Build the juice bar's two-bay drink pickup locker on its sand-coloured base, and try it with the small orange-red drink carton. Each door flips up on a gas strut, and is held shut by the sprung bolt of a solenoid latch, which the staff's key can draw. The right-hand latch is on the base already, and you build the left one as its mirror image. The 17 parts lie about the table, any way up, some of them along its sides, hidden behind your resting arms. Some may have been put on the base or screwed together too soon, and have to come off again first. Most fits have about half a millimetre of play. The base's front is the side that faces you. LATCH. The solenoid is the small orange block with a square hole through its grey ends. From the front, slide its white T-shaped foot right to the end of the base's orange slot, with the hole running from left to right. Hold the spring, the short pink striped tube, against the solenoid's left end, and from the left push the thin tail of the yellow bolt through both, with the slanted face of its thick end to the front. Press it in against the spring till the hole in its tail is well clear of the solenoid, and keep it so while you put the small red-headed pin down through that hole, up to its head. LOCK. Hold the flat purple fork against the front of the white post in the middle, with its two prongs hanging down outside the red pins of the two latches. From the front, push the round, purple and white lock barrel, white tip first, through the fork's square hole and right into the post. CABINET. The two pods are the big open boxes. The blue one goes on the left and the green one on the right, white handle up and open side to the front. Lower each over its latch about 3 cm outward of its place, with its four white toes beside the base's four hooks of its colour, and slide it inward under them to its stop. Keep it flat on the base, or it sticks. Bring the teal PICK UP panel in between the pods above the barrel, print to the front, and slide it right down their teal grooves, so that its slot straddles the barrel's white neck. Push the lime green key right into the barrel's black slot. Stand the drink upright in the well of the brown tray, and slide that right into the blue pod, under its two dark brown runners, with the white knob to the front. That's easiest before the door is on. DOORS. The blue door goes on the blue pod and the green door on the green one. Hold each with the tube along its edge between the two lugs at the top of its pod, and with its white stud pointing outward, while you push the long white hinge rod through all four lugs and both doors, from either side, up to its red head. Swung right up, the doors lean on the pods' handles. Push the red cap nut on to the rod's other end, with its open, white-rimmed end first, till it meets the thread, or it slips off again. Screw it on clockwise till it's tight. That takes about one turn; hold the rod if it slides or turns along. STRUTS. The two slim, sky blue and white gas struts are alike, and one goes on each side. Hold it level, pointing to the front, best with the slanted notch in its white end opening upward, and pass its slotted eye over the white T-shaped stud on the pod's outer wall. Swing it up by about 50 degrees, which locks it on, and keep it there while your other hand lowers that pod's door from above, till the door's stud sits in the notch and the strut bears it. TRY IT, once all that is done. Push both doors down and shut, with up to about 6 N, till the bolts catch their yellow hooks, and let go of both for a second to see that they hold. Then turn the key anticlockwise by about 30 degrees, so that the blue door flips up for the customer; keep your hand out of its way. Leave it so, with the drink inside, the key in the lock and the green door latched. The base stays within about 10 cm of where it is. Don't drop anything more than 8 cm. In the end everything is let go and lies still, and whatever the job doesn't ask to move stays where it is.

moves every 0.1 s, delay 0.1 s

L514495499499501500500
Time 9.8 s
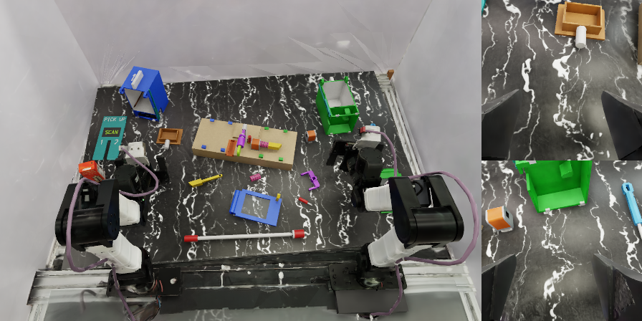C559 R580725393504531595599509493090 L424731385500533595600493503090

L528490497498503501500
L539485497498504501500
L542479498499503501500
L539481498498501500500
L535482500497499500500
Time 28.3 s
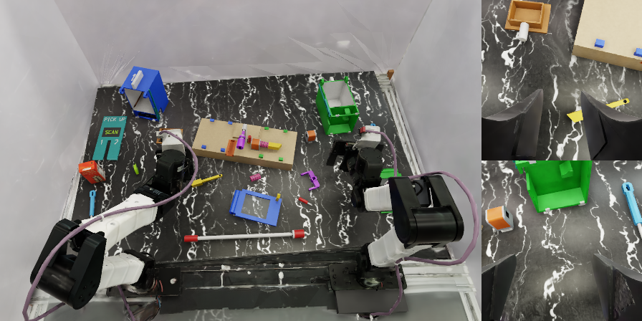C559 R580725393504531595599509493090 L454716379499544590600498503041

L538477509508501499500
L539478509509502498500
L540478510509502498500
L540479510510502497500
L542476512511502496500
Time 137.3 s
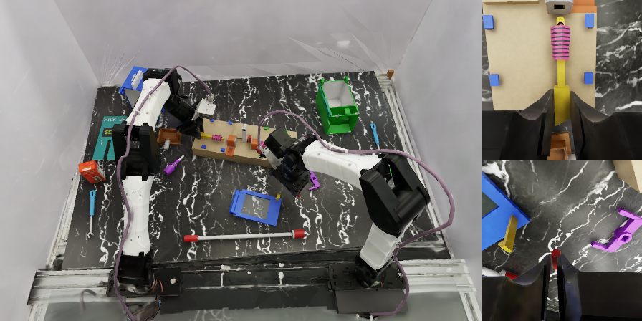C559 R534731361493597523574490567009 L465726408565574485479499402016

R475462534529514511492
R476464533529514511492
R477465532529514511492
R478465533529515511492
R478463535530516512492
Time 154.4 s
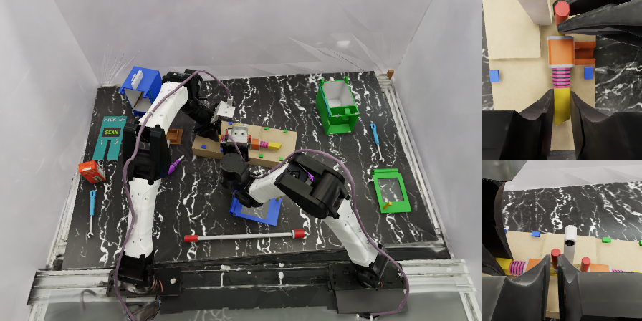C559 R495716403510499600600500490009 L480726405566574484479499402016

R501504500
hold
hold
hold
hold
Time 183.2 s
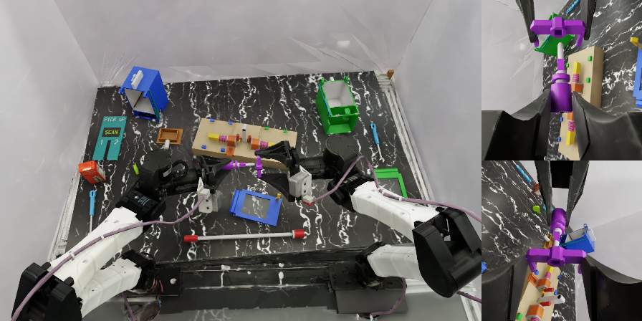C559 R507683353400504494494414551062 L491685355594517528501583445022

R502502503 L498493502504501500490
R502502502 L498493502503501500490
R502502502 L498494502
R501502501 L499496501
R501502500
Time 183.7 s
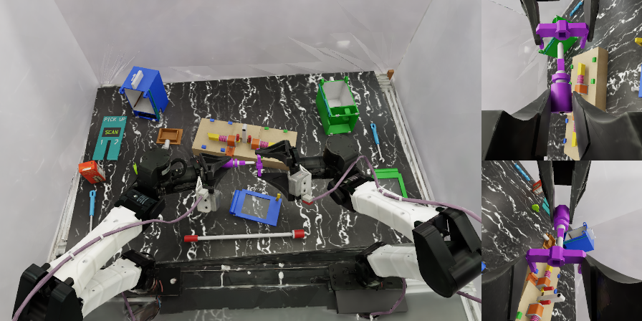C559 R507683354400504495494414551062 L491682355595516528501585448021

R500502500 L500503499
R500502499 L499503500
R500502499 L499503500
R500502499 L499502500
R500502499
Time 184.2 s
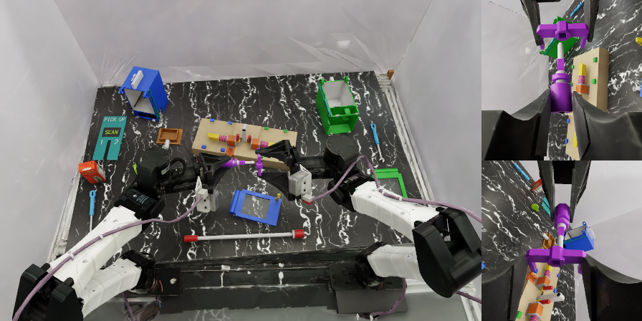C559 R507683354400504495495414551062 L491682355595516527501585448022

R500502499
R500502499
R500502499
R500502499
R500502500 L500498497501499500490
R500502500 L500498494501498500490
L500497493
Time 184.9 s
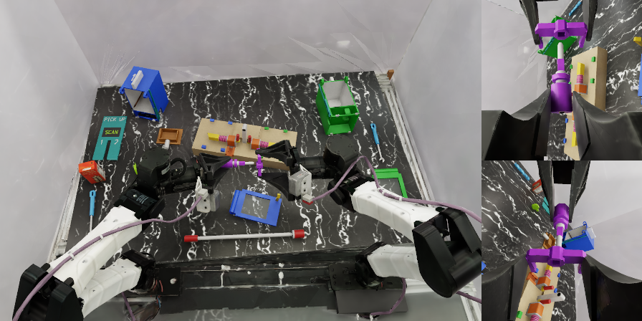C559 R507683354400504495494414552062 L491683355595517528500585447022

L498497493501496500490
L497500493500496500490
L497503494499495501490
L499505496498496501490
L501509498497497501490
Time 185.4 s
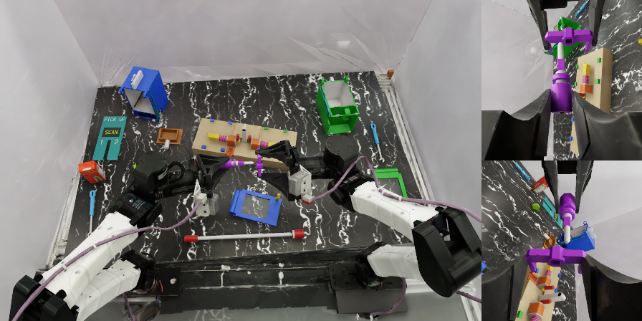C559 R507683354400504495494415552062 L490679352594514530502587451022

L502510500496497501490
L503510501496497501490
L502510501496498501490
L501509501497498501490
L500507501497498500490
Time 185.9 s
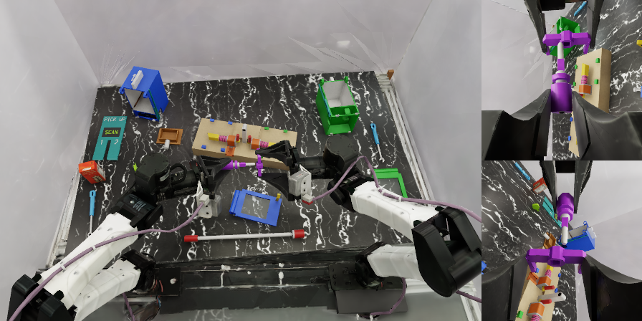C559 R507683354400504495494415552062 L491680352594515530502587450022

L500506501497498500490
L500506501497498500490
L500506500
L500506500
L500505500
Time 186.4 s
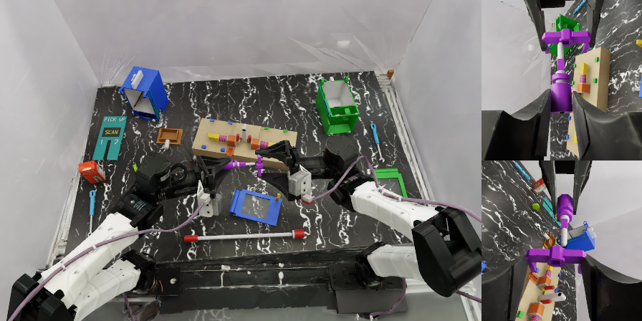C559 R507683354400504495494415552062 L491680352594516531503586449022

L500505500
L500503500
hold
hold
L501498500
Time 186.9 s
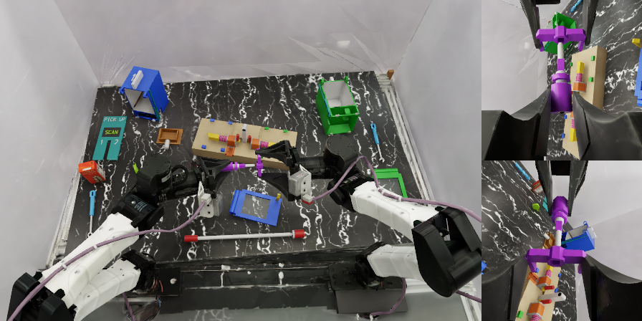C559 R507683354400504495494415552062 L491682352593517532502585447022

L501498500
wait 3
L500501499
L500502499
L500502499
hold
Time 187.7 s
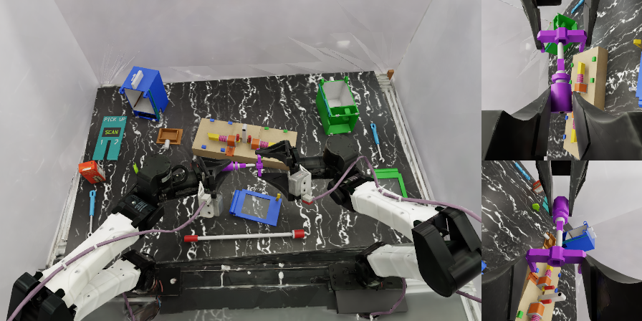C559 R507683354400504495494415552062 L491682352594516531503585448022

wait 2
L502500500
L503500500
L505500500
L505501501
L505500502
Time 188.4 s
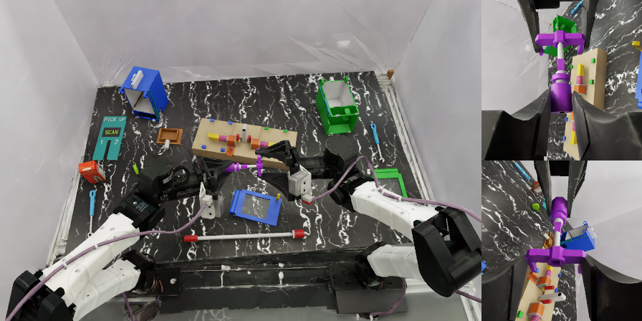C559 R507683354400504495494415552062 L492682352594516531502585448022

L505499501
L505499501
L506499500499499500490
L506499500
L506499500
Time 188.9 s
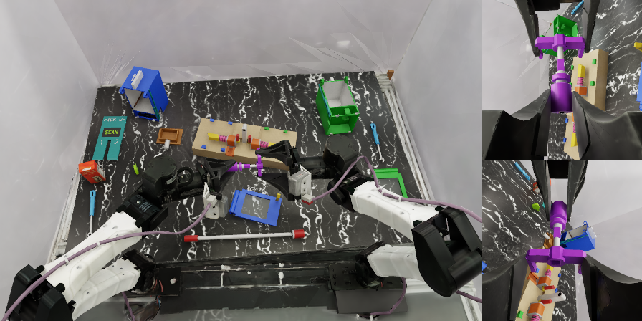C559 R507683354400504495494415552062 L495682352593516532503586449022

L504499501
L503499501
L501499500
L501498500
L501498500
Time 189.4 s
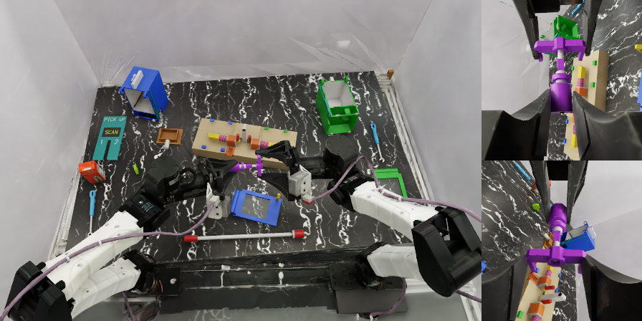C559 R507683354400504495494415552062 L495683352593516532503586449022

L501498500
hold
L501498500
L501498500
hold
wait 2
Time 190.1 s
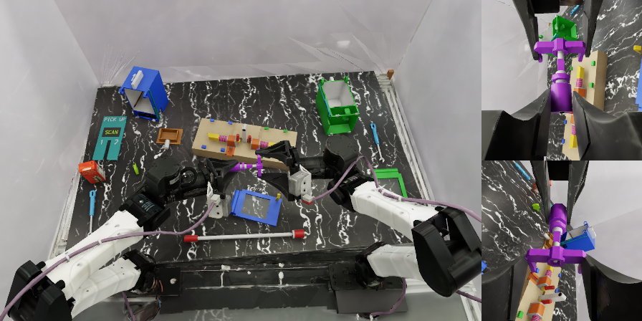C559 R507683354400504495494415552062 L496682352593517532503585447022

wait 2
L503499500
L506499501
L509499501
L510499501
L510499501
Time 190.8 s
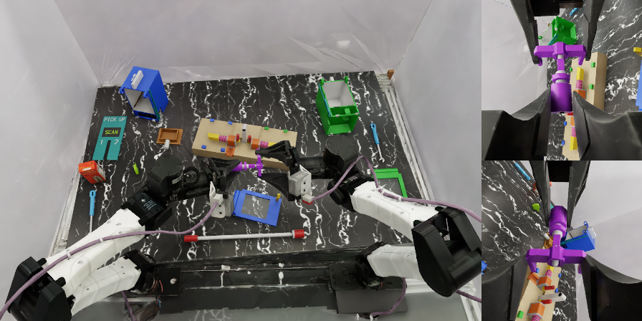C559 R507683354400504495494415552062 L497682352593518532502585447021

L510499501
L508499501
L508500500
L508500500
L507500500500500498490
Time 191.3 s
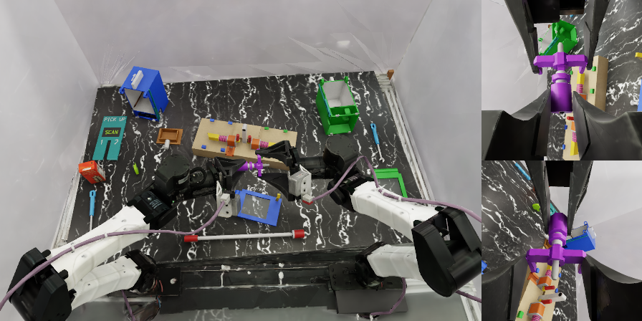C559 R507683354400504495494415552062 L501682352593518532502585448022

L504500500
hold
hold
hold
R500500500500500500527
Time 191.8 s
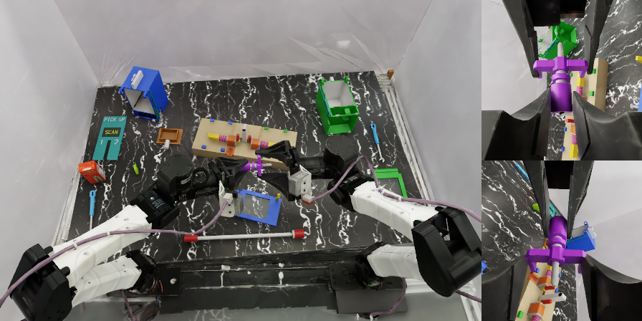C559 R507683354400504495494415552062 L502682352593517532503585447022

R500500500500500500527
R500500500500500500524
hold
hold
L500502500
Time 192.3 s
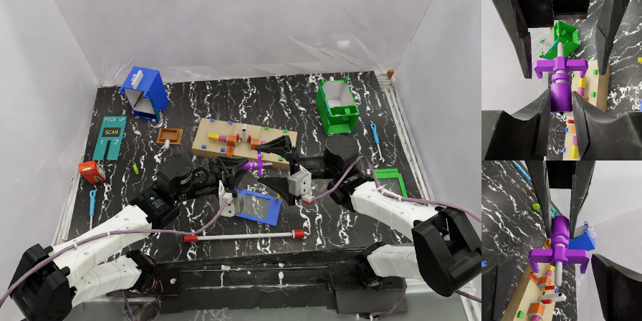C559 R507683354400504495494415552088 L502681353593516532504585448022

L500503500
L500503500
L500502499
hold
hold
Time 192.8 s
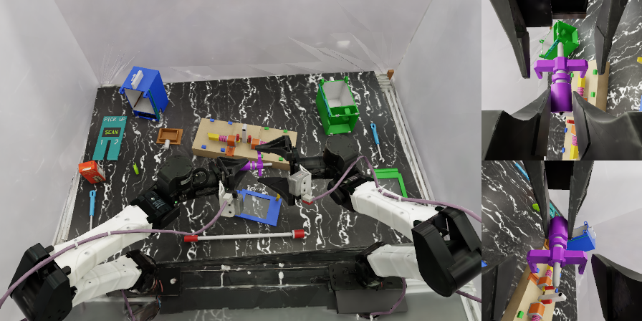C559 R507683354400504495494415552088 L502682353593516532504585448022

R508500500
R515500501
R519500500
R514501496
R510503492499497499500
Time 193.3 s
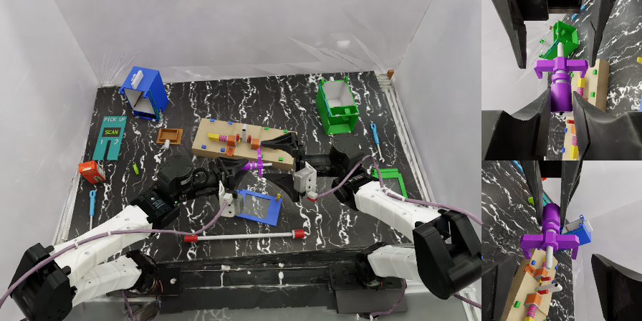C559 R512682357400503499497414551088 L502682352593516532504585448022

R508505491498497499500
R510506492498497498500
R510506493498497498500
R510506493497497498500
R509507493497497499500
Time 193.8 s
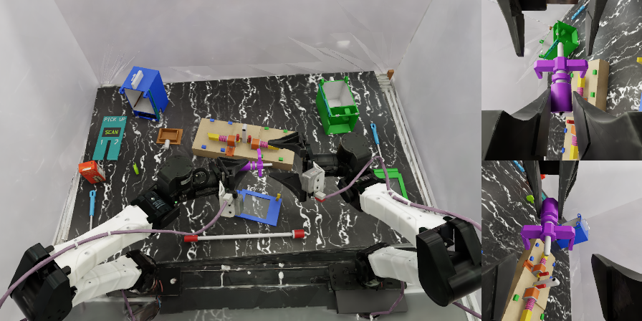C559 R515681356400503499497413550088 L502682352593516532504585448022

R507507493497497499500
R504507492497497499500
R501505492497497499500
R500505493498497499500
R500506493497497499500
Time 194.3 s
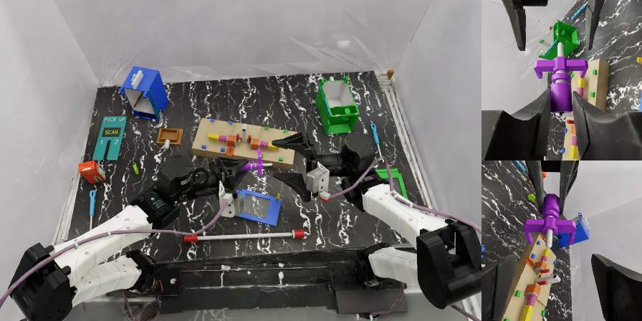C559 R517682356400503499497413550088 L502682352593516532504585448022

R500506494497498499500
R500506495497498499500
R500504497
R500502498
hold
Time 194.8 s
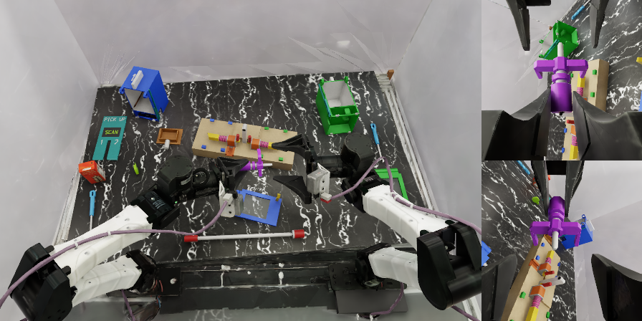C559 R517683355400504496495415552088 L502682352593516532503585447022

hold
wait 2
R504500505499503500500 L499503505496495497490
R508500510496506500500 L498508510492490494490
R514501517493510500500 L497512515489484491490
R517502521490512500500 L496515521487480489490
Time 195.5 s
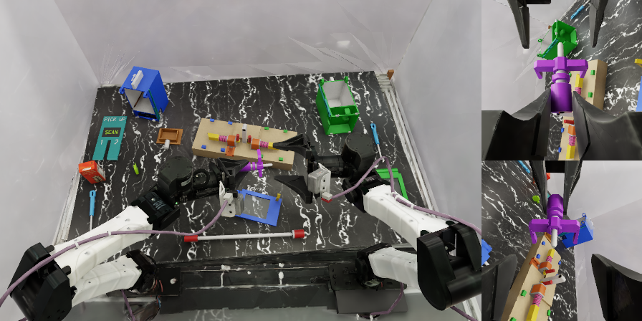C559 R518683356400504498496415553088 L502683352593516534506583445021

R521503526486516501500 L495514524486478488490
R524503531483518501500 L494511527486476487490
R527503535481520501460 L493509527487475486490
R528503536481521502460 L493508526487475485490
R528501538481522502460 L492509526487475485490
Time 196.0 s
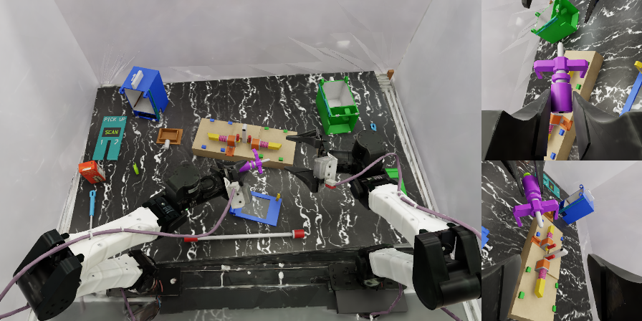C559 R527685364401505516506424564065 L502690358585514550526571435022

R527498540482522502476 L491509526487475485490
R528496542482522502480 L491509525487475484490
R529497542481523502490 L491510524487475484490
R530500542481523502500 L491510524486475484490
R530502541481523502500 L490510524487475485490
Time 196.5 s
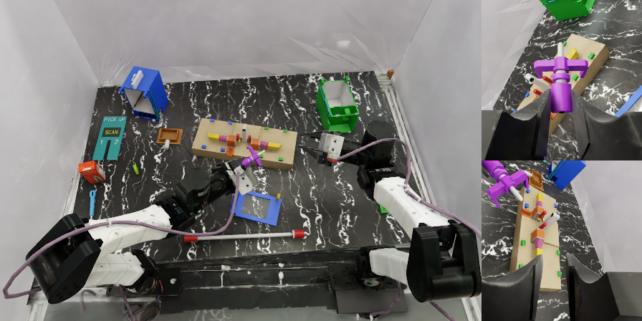C559 R537686377408510538524438575027 L501696364573514567550556434022

R531503541481523502500 L490508524487475484490
R531503540481523502500 L492504525488475484490
R532503540482523502500 L494500525489475483490
R532504540483523502500 L495498526489475482490
R532506540483524502500 L494500526489474483490
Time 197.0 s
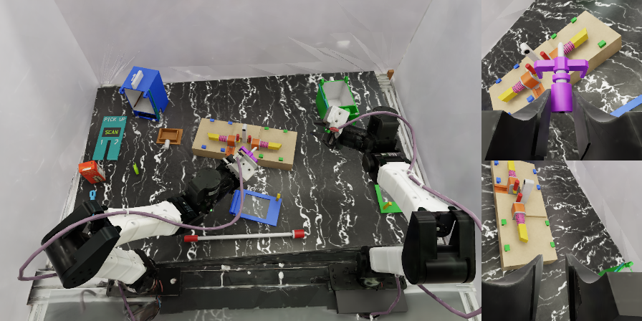C559 R549689391422522558546457578027 L498704371554520582573536442022

R533506540483524502500 L492505526488474484490
R533506540483524502500 L492508524488475486490
R534505540484524502500 L491510522488475487490
R534507539484524502500 L491511520488477488490
R534509538484524502500 L490510520489477488490
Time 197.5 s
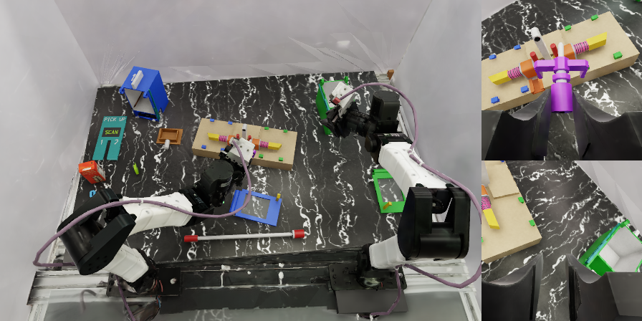C559 R559694404438536570565473571027 L497707377537526589589516458022

R535509539484524502500 L490510519490479489490
R535510539485524501500 L490510519490480491490
R535510539485525501500 L492510521492483493490
R534512537485525501500 L493509525494485495490
R535512537485525501500 L493507521497489497490
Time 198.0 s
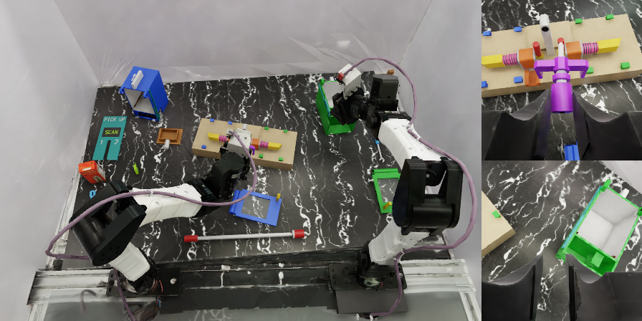C559 R570701417457552574581486557027 L498711382526533591596503472022

R536512536485525501500 L492504515499491498490
R536512535485525501500 L493500510500493498490
R534512534486524501500 L494497509501494498490
R531512531487523501500 L494497509501494499490
R528512527488521501500 L494497509502494499490
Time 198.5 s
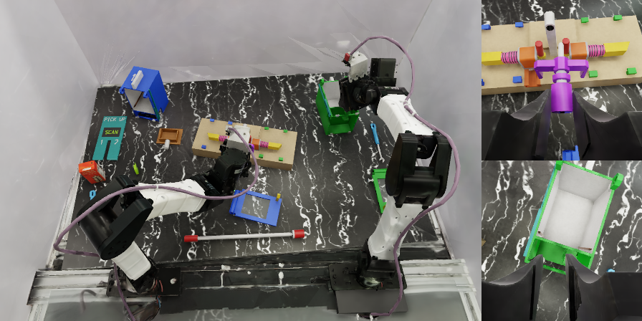C559 R581707429475566571593495537027 L497713383524535591597501474022

R522508518491516501500 L494497508501495500490
R519505516493514501500 L496498506501496500490
R517503514494513500500 L498498504
R516500518496512500500 L500499502
R513500515497510500500
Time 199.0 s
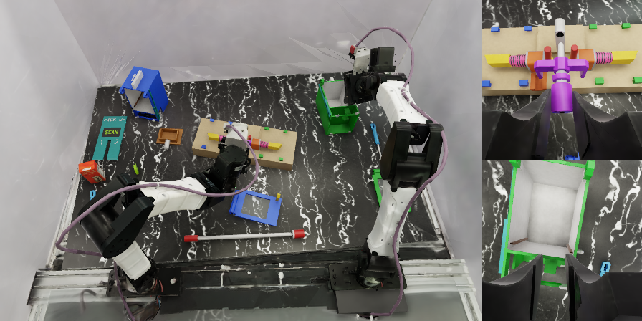C559 R586711434484573566597498525027 L495712385519534592598501479022

R512501512498509500500
R512501511498509500500
R512499514499508500500
R512499516499508500500
R511500515499508500500
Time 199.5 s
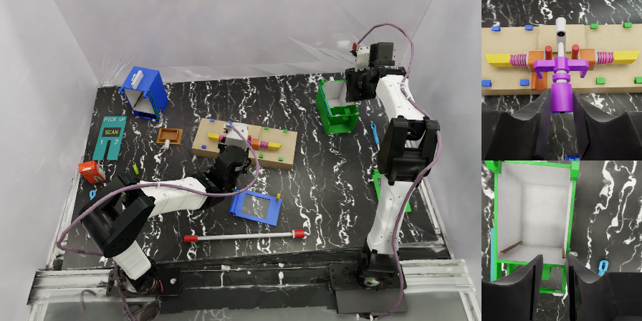C559 R588712437488577563598500519027 L495712385519534592598501480022

R510500512499508500500
R508499510500506499500
R507497509501505499500
R506495509502504499500
R505495509503504499500
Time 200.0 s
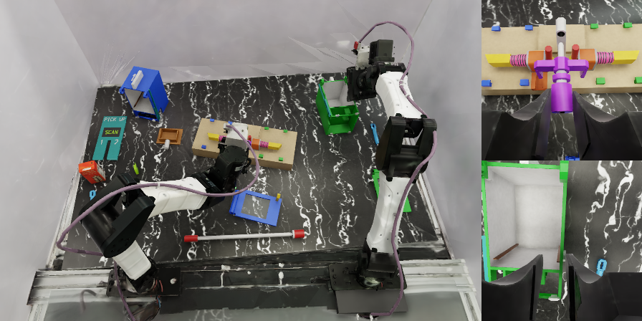C559 R590714438490580560599500515027 L495712385519534592598501480022

R505495510503504500500
R505495510503504500500
R504495510503503500500
R503497506503502499500
R502498504
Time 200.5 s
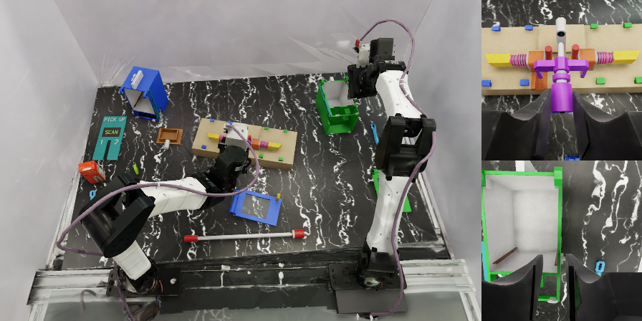C559 R591713439492579561599500513027 L495712385519534592598501480022

R501499503
R500499502
hold
hold
hold
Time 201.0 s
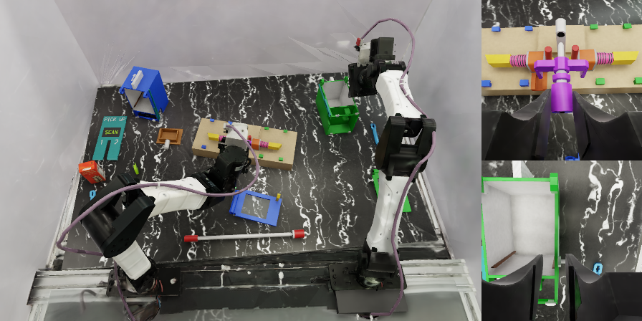C559 R591712441493577563599499512027 L495712386519534592598501480022

R499501498
R499500498
R499498499
R499498499
R499498499
R499497499
R499497500
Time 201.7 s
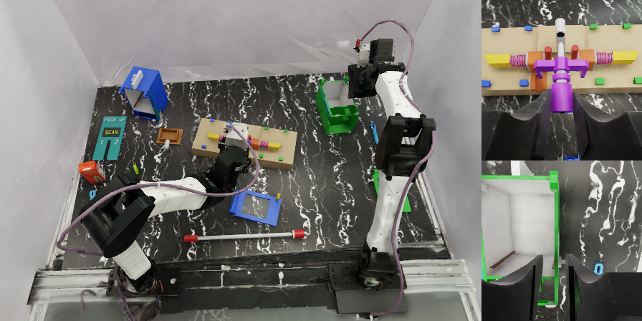C559 R591714440493578562599499512027 L496712386519534592598501479022

R500496500
R500496500
R500496500 L500500501
R500496500 L500500503
R500496500 L501500505
R500496500 L501500506
R500496500 L502499508501500500490
R500496500 L502497508
R500496500 L502496506
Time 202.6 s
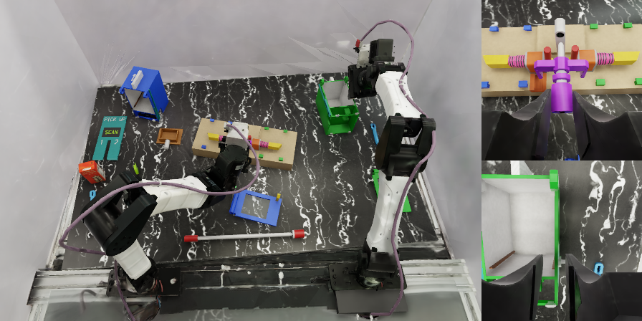C559 R591714440493578562599499512027 L496713387519534592598501479022

R500497500 L501496505
R500497500 L501496503
R500497500 L500497503
R500497500 L500497503
L500497503
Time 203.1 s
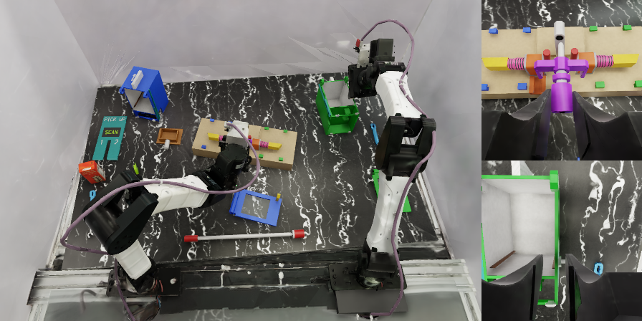C559 R591713440493578562599499512027 L496713387519534592598501479022

L500497502
L500498502
hold
hold
hold
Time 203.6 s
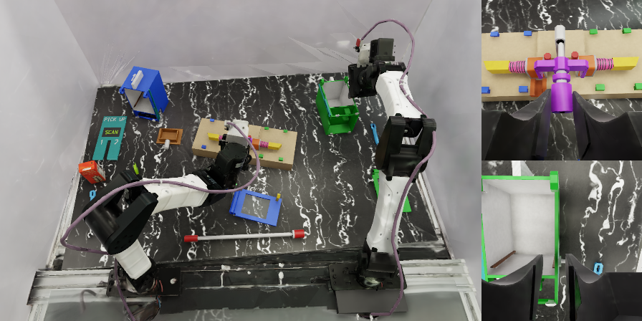C559 R591713440493578563599499512027 L496712388519533592598501479022

hold
L501500501
L501500503
L501500504
L500500504
L500500504
L501500504
L501500505
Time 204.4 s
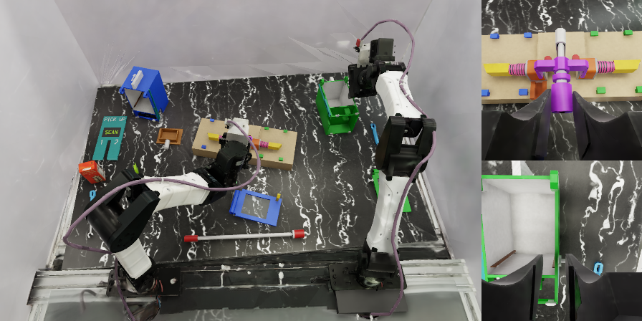C559 R591713440493578562599499512027 L496712389519533592598501479022

L501499505
L501499503
hold
hold
hold
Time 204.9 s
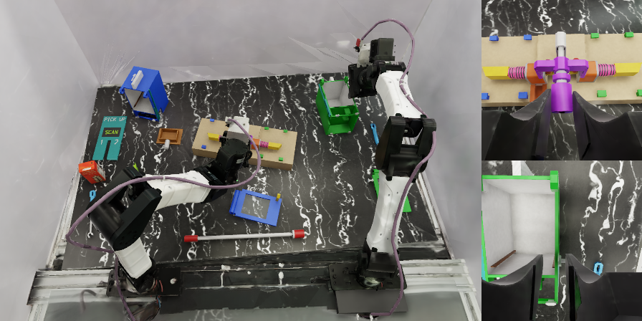C559 R591713440493578563599499512027 L497712391519534592598501479022

hold
L501499503
L502498506501500499490
L502498508
L502498509502500499490
L502498509503500499490
L502497508503500499490
L502497506
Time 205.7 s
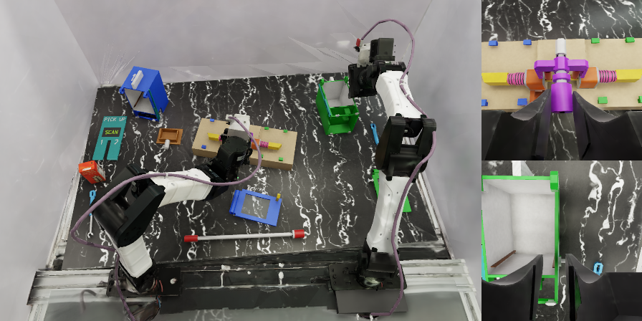C559 R591713440493578563599499512027 L497713394519532593598501479022

L501497503
L501497502
L501497501
L501497501
L500497501
L501497501
L501497501
L501497501
L500497501
L500497501
L501497501
L501497501
R499510505 L501497501501500499521
R497519509 L500497501501500499521
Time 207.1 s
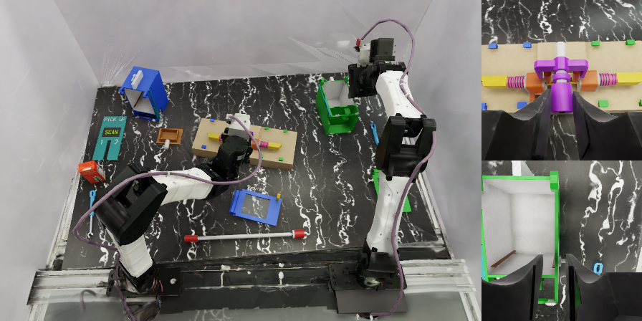C559 R591713440493578563599499512027 L497712395519531593598501479023

R497526512 L500498500500500499519
R497532515 L498505498
R498536515 L496509496497500503500
R498538513 L497509496497500503500
R498531510 L495499485497500503500
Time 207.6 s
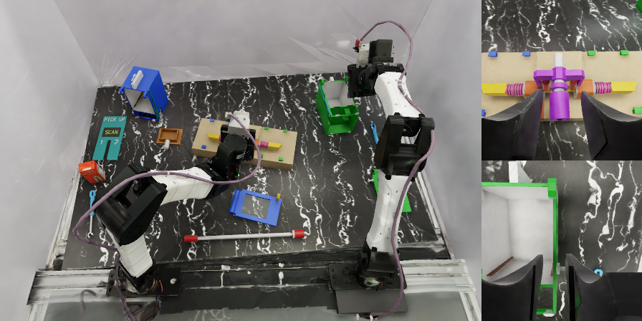C559 R592716442493577563599499512027 L498710396520528594598499479042

R498522508 L492489474497501503500
R498517507 L492486474498500502500
R498517507 L483477482
R498517506 L475478493
R498517505 L466482503496498504500
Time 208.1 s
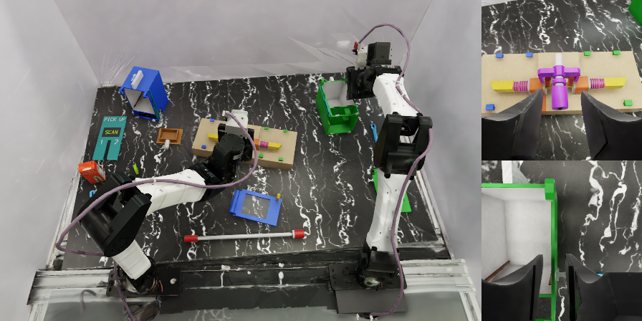C559 R592718443493577563599499512027 L497702391522527594598499478042

R498517504 L464480510496499504500
R498513503 L470480511497501503500
R497507501499501501474 L475475512498503502500
R497501500499501501474 L477474512498505502500
R497498500500501501484 L476470514498505502500
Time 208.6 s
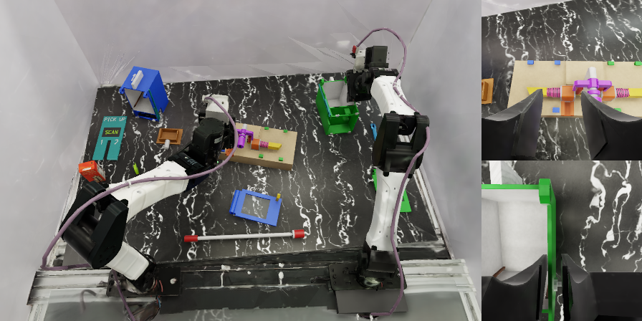C559 R592723444494578562599499511010 L483694397517530594598500482042

R499498500 L475468515499505501494
L476469514499505501494
L476471513498505502495
L475474514498505502500
L474475515498505502500
